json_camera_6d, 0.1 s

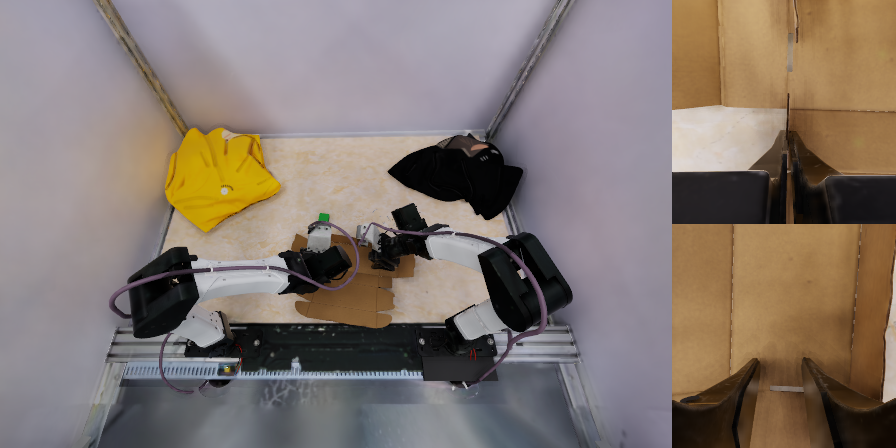R 114 110 890, -67 30 67, 11 -86 50, 33. L -50 129 862, 7 -18 98, 99 9 -6, 1. Camera 855, -3 -49 -87
{"right": {"position": [0.114, 0.110, 0.890], "rotation": [-0.732, -0.407, -0.547, 0.109, -0.861, 0.496], "gripper": 0.033}, "left": {"position": [-0.050, 0.129, 0.862], "rotation": [0.079, -0.979, -0.187, 0.994, 0.091, -0.058], "gripper": 0.001}}

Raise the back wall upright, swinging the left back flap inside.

{"right": {"position": [0.130, 0.132, 0.899], "rotation": [-0.778, -0.429, -0.458, 0.141, -0.831, 0.538], "gripper": 0.032}, "left": {"position": [-0.049, 0.125, 0.863], "rotation": [0.111, -0.978, 0.178, 0.992, 0.099, -0.076], "gripper": 0.000}}
